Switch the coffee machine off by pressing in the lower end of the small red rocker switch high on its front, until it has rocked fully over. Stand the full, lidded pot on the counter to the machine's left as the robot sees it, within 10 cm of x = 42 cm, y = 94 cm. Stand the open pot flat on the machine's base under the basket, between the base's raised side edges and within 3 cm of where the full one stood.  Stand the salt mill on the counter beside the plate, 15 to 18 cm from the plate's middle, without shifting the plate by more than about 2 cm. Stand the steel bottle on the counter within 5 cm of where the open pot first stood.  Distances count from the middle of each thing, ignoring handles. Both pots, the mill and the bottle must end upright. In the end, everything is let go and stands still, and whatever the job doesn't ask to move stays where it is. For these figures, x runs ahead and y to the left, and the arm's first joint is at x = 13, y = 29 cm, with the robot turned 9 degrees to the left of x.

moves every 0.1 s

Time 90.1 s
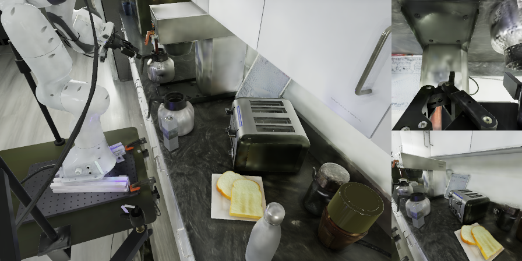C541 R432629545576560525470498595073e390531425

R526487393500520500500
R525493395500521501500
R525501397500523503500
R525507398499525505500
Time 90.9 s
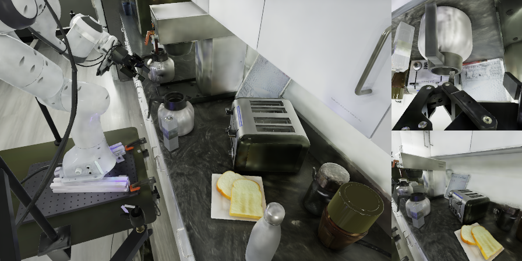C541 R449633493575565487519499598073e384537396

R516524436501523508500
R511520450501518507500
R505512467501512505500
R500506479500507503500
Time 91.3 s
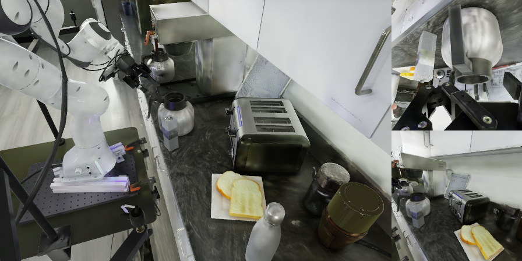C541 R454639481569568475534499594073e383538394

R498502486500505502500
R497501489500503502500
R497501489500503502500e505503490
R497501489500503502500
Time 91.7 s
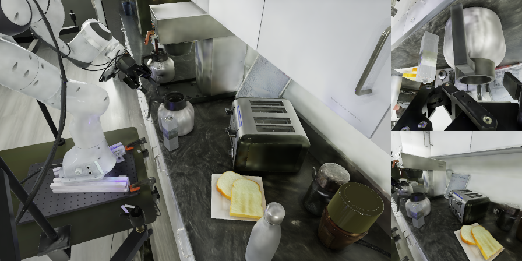C541 R454639479568569474536499593073e383538393

R496500491500502502500
R495500495
R496500498
R498500499
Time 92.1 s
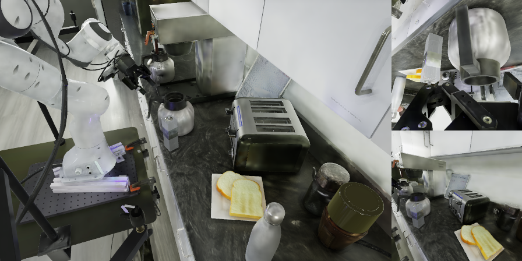C541 R453639478567570473538499593073e384539391

hold
hold
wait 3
R507506498
R513513496
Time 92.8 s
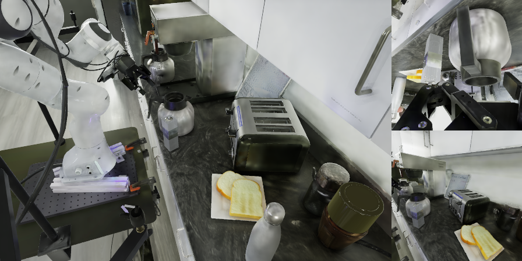C541 R453640477566570473538499592073e384539391

R524524492
R534532490
R535534491
R531532492
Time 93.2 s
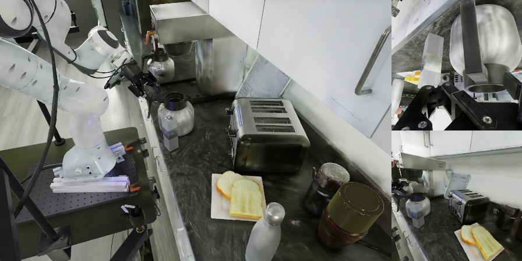C541 R460646473566570473538501593073e384538394

R521523497
R514515502
R509509504501500499460e508494515
R507505505502500499460e507495511
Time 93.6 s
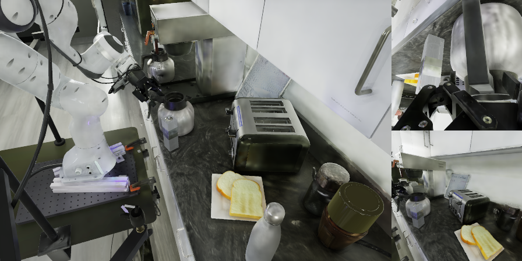C541 R463650471565570471539502592066e385536398

R507504506502499499460
R505503508502499499468
R505503509502498499477
R503503505501499499485
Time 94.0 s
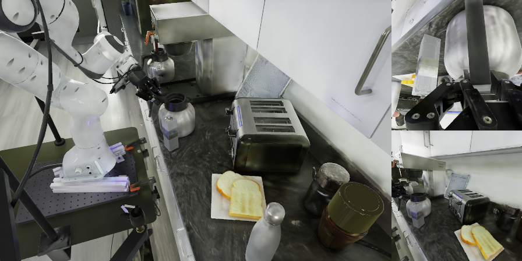C541 R464650473566570474537500593032e385536399

R503504501500501499494
R501503500
hold
hold
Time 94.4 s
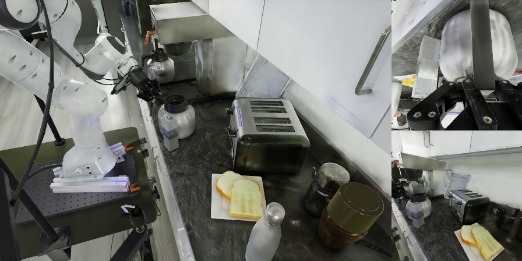C541 R464652473566570472539500592029e387535401

R501498501
R501497501
R501497501
R501497501
R501498501
hold
R500499505501498502500
R501500510501496504500
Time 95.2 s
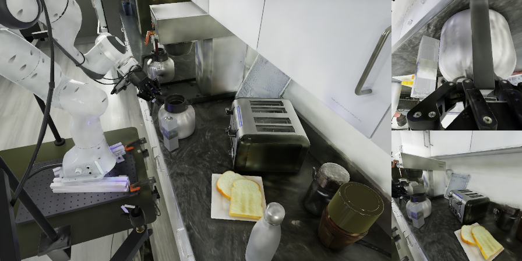C541 R465652474566570473538499592029e387535401

R502501514502495506500
R504501515502495507500
R507501509501496505500
R509502503500497504500
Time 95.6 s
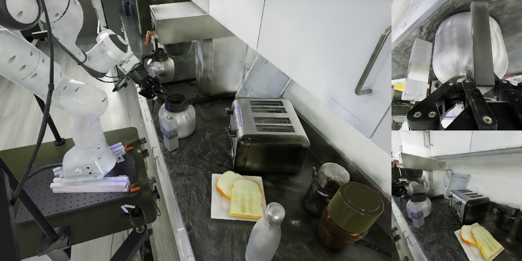C541 R465651477564573478535498594029e387535401

R511503499499498503500
R512503497498499502500
R510503497498499502500
R506503498498499502500
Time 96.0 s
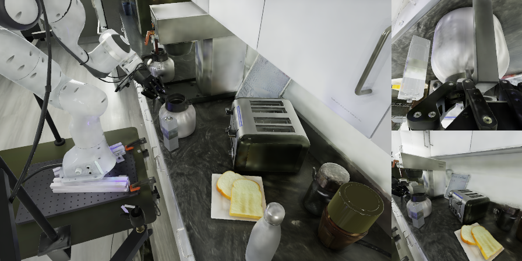C541 R468651477564574478535498594029e388535401

R504503499498499502500
R502503499e507499500
R502503499499498502471e507499500
R502503500499498502471
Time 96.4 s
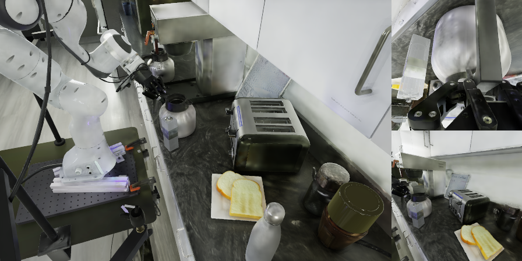C541 R469651476564574478535498594025e388535402

R500503501499498502473
R498503501499499501476
R498503501499499501476
R497503501499499501476
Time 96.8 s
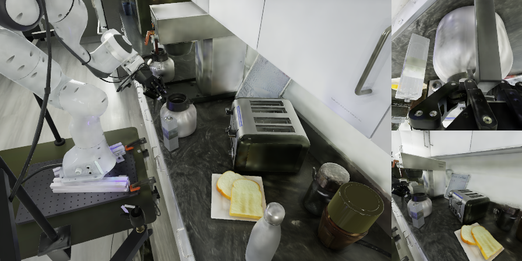C541 R469651476563574478534499594024e389535401

R497503500
R497503500
R497503500
R497503500
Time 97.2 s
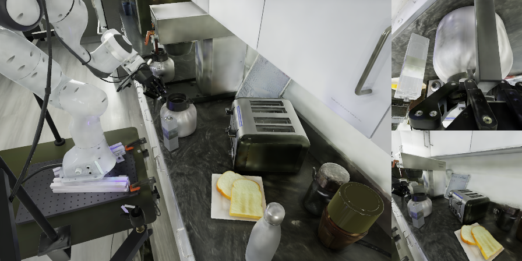C541 R469651477563574478533499594024e389534401

R498503499
R498503499
R498503499
R498503499
R498503499
R498503499
R498503499
R498503499
R498496499
R498490499
R498484500
R498479501
R499479500
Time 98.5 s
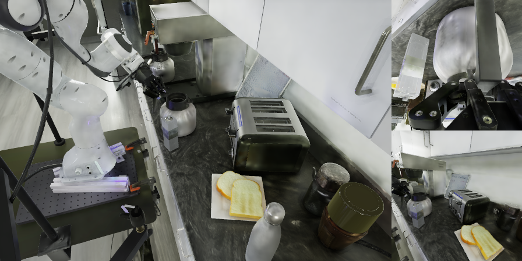C541 R469651478563575478532500595024e390534401

R500479499
R501480497
R502481496501502498490
R502481496501503498490
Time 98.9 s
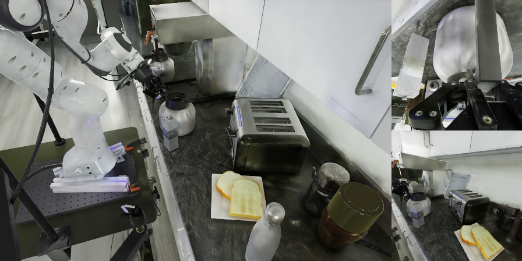C541 R468650478562575478532501595024e390535400

R502481496501503498490
R502483497
R502486499
R502490500
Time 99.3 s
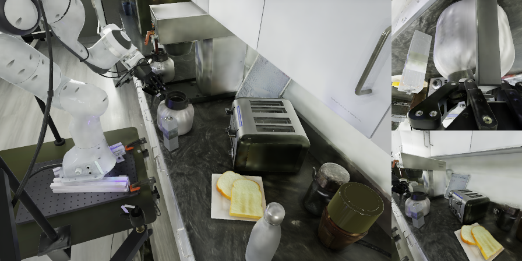C541 R469647477562575477534500594024e388536398

R501494501
R501497501
hold
hold
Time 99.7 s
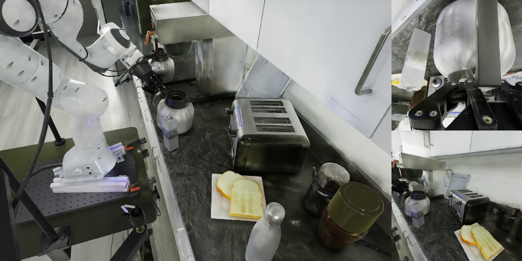C541 R469646477563575478534499594024e388536396

hold
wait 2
R501494502499500498490
R501486505498500496490
R500481507498499495490
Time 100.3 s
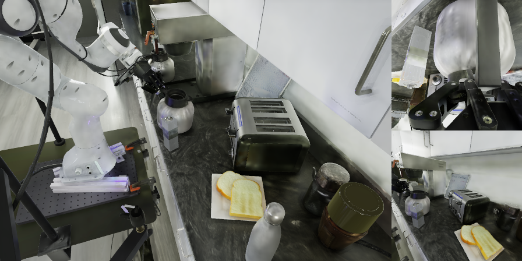C541 R469644477564573477533501594024e387536397

R499477510499499494490
R493480516500497495490
R487484522500494497490
R479489534500492498490
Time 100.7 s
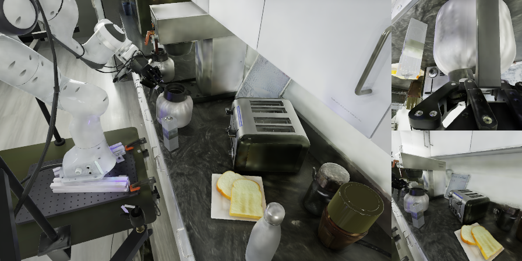C541 R467639482569570479530500595024e387536397

R474490544500491498490
R469492555500491498490
R467494564499492498490
R467497570499493499490
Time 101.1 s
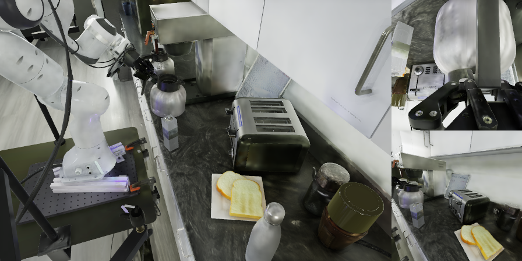C541 R457636495572568487519499598024e388535401

R468499573499494499490
R473503576499494500490
R476505577499494499490
R486510577499492499490
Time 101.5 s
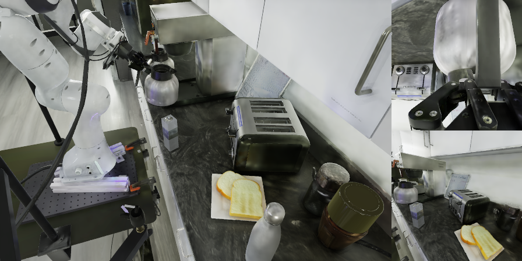C541 R447635516573568494509499600024e392532415

R494513577499491498490
R508517569499489497490
R519519562500488497490
R523521546500490498490
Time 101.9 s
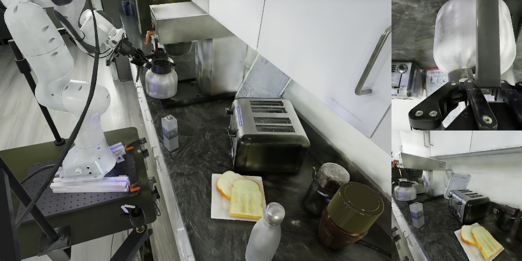C541 R446638533575566501498501600024e395531431

R524520533501493499490
R521521520501496499490
R516522513502497499490
R512517509502498499490
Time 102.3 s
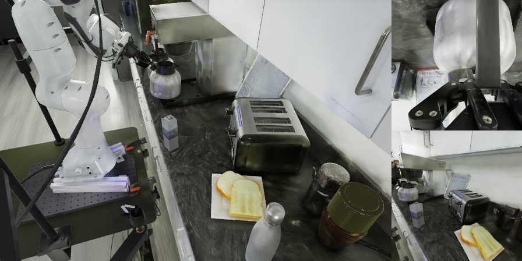C541 R449643538575566503494502600024e397532438

R509512507
R509507506
R509504506503499500490
R509503506503499500490
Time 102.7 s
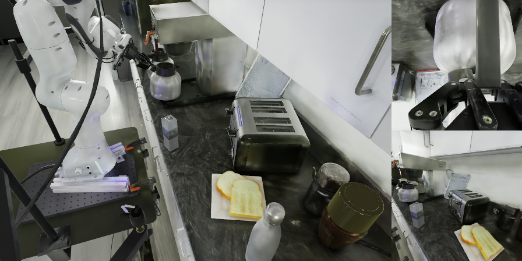C541 R449644539575566503494502600024e397532439

R509504506503499500490
R508504504
R506504502
R502506501
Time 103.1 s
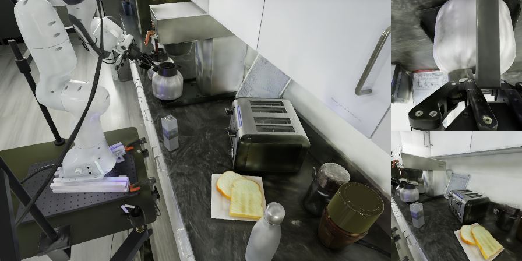C541 R452645540575566505493500600024e398532440

R500507501
R498509501
R498512500
R497512500
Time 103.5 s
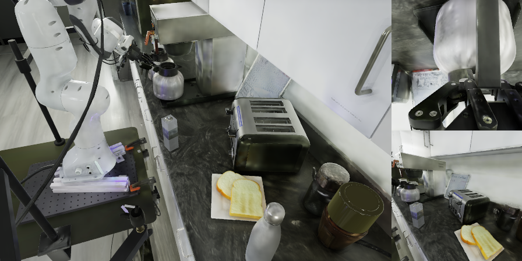C541 R452646540576565506493499600024e398532441

R497511499
R496511499499500501529
R496510498499500502529
R496510498499500502529
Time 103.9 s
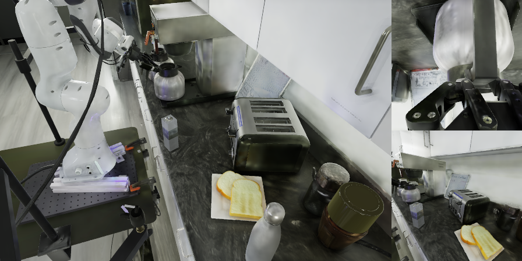C541 R452645541576564507493498600035e399533441

R496511497499500502521
R496512495498501502512
R496512495
R496510496
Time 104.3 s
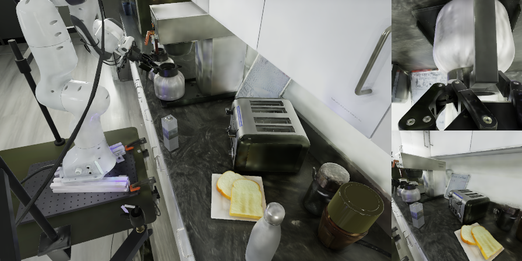C541 R452647541576565506493500600052e399533442

R496506497
R496503498
R496500498
R497499498
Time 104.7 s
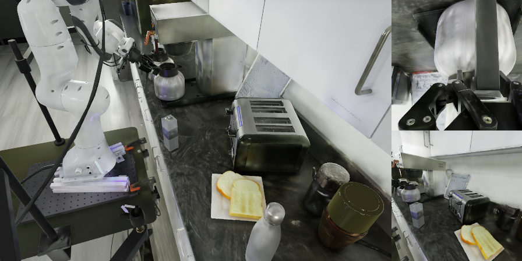C541 R452649540576565505493500600052e399533443

R497499498
R498498499
R498498499
R499498499
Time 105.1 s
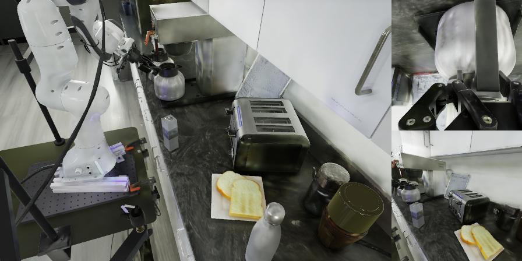C541 R451649540575566505494500600052e399533443

R500497499
R500497499
R500498499
R500498499
hold
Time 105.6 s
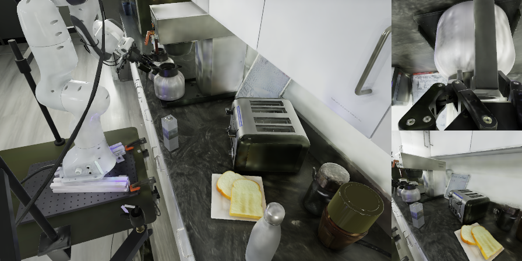C541 R451648540575566505494500600052e399533442

hold
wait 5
R493493499500499500520
R485487499500500500520
R471474497500500500517
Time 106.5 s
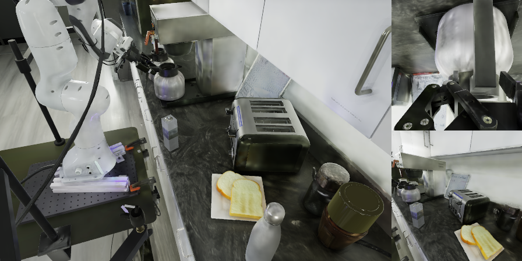C541 R449647540575566505493500600067e398532441

R461463496500500499508
R465462489500501498500
R474465484500502498500
R493474468500506498500
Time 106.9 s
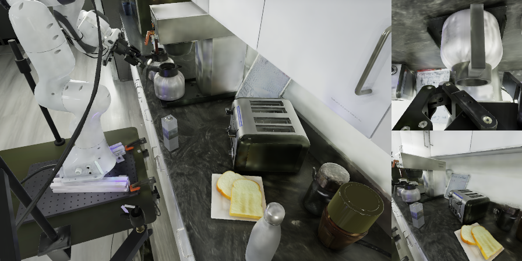C541 R438637538575566505494499600071e394531432

R508481455499509499500
R519484437499513499500
R525484424500516499500
R530485414500519498500
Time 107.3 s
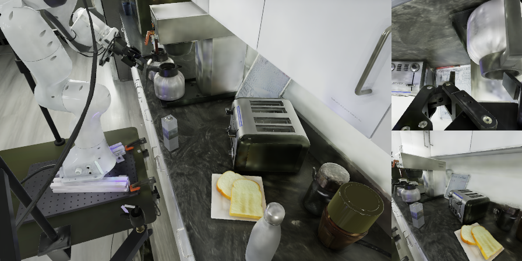C541 R442633521575566494507501600071e392531421

R533486409501520498500
R535492408502523499500
R536497409502525500500
R537505411503528500500
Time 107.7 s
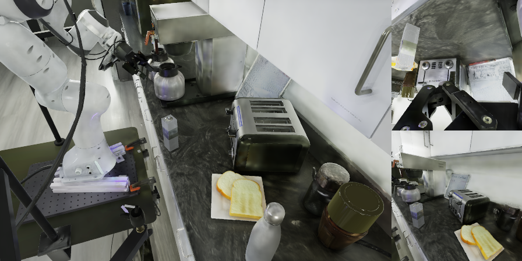C541 R451632495572565476529502596071e390533405

R537512413503530500500
R535516414504533501500
R533517414505535501500
R529514418506535502500
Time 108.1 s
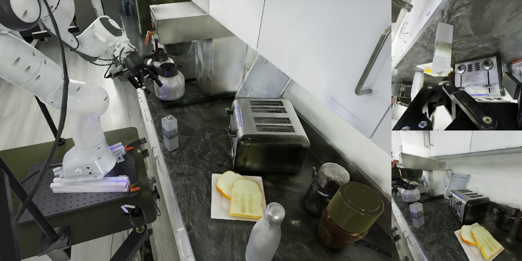C541 R461637469560567456557502582071e387536398

R525511423506534502500
R519507438506528502500
R514504453505523501500
R508500472504515499500
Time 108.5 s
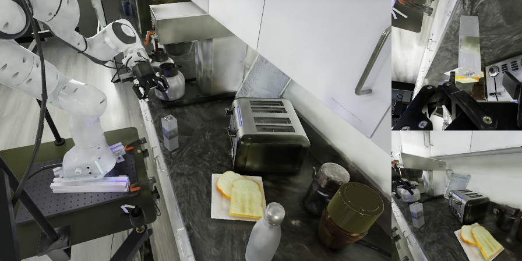C541 R467640451544571446576502565071e384537395

R505498485503509498500
R503497493502506498500
R503497496501505498500
R504497496501504498500
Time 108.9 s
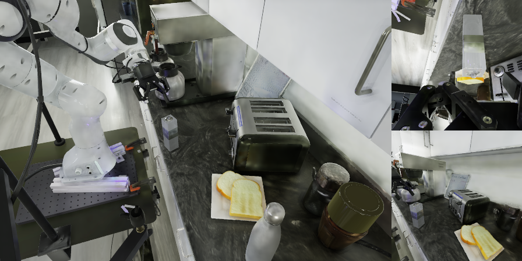C541 R467641449542572445578501562071e383538395

R504497496501504497500
R504497497500503498500
R504496498
R504497499
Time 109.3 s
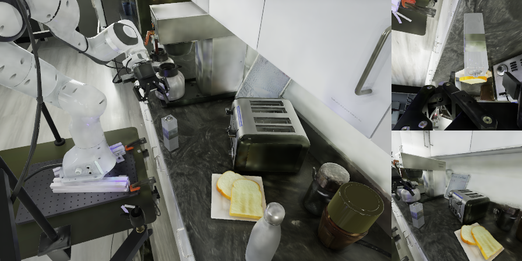C541 R467640448541572444580500560071e383538395

R504497501
R504497501
R503498501
R503499501
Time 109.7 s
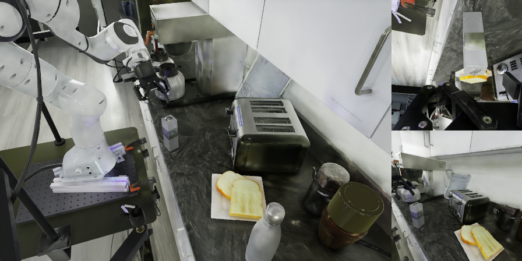C541 R467640448541572444580500559071e383538395

R502500500
hold
hold
hold
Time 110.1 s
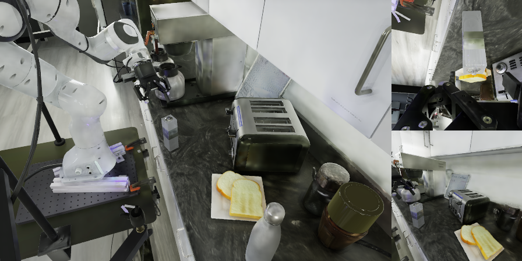C541 R468639448542572444580500560071e383538395

hold
hold
hold
R505508495
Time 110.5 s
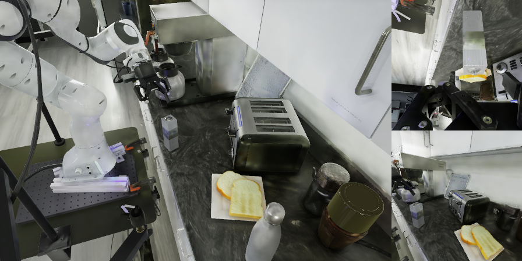C541 R468640448542571444580500560071e383537395

R510515489
R517528480
R521541473
R519542474
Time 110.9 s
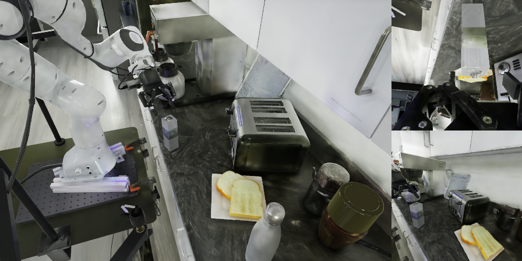C541 R474645442542570443580501560071e384536398

R514539477
R507527488
R502517496
R499510501503499500500
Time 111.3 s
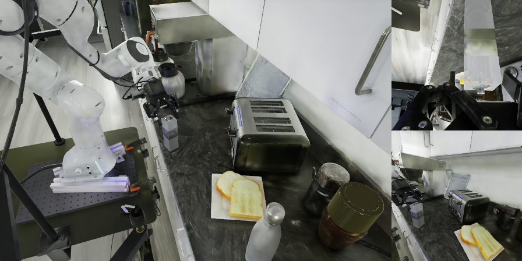C541 R477652436541570442581502559071e387535402

R499507503503499499500
R499506503504499499500
R498507503503499499500e501502494
R498506501503500500460e502502494
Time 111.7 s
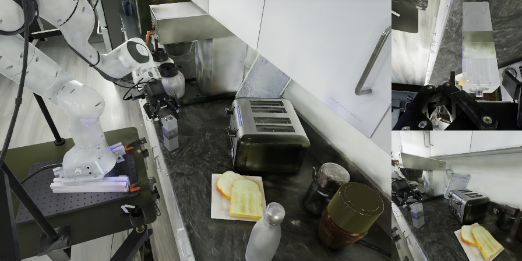C541 R477653437542571443580501559070e387535402

R498504501502500500460
R498502503501499500460
R498500503501499500460
R498499502500499500460
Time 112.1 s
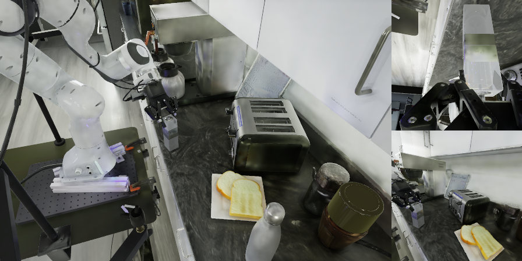C541 R477654437542571444580500560046e387535402

R499499501500500500460
R499499500500500500460
R499499499500500500460
R499491499
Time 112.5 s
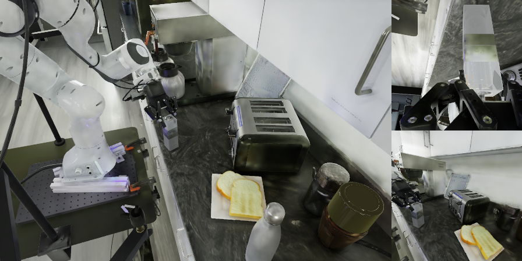C541 R477654437542572444580500560046e387535401

R499483499
R500476499
R499471498e489511475
R498476498e491509479
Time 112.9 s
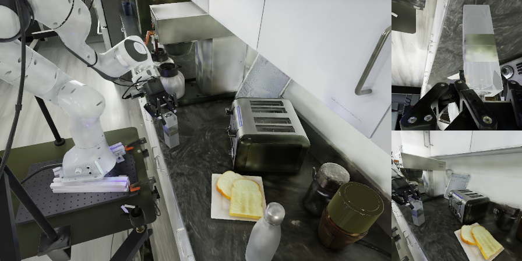C541 R477650437544571445580497560046e385536397

R498482499
R498488499499501503490
R498492498499501503490
R498494498498501503490
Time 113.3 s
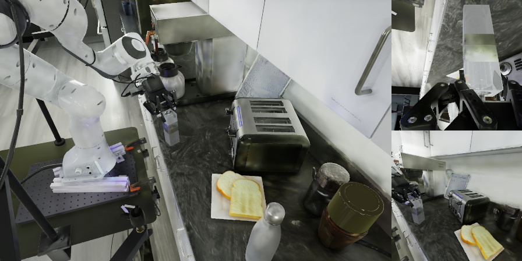C541 R477648437544571446580497560046e384538394

R498494498498501504490
R499494499498501503490
R500494500
R501495501
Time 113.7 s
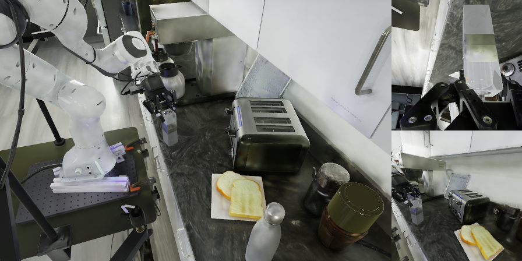C541 R476647437542572444580500560046e384538394

R501498501
hold
hold
hold
